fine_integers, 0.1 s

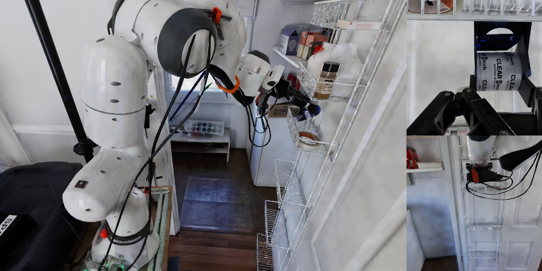R 650 308 356, 88 -25 -39, 27 96 0, 55. Camera 185 -378 661, 6 84 -53, 100 -7 1
64962,30783,35636,2709,19627,-1817,5481

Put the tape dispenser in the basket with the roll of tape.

64967,30793,35664,2702,19621,-1825,1430
